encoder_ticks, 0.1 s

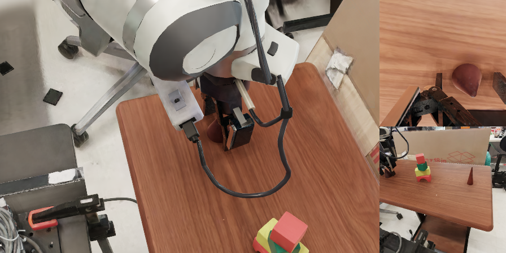R joints 13 31 8 -117 -10 148 18, 553 215 14, 0 0 -100, -18 98 0, 68. Camera 411 -208 661, 13 55 -82, 98 -22 0
2192,2406,2141,714,1939,3734,2249,68

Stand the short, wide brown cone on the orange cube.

2192,2405,2141,713,1939,3734,2249,64
